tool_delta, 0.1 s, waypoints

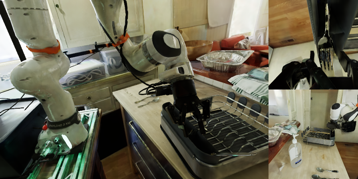R 149 334 347, 7 79 -61, 99 0 12, 51. Camera 509, -5 43 90, 99 11 0

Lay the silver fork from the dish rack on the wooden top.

R500498500500500499499
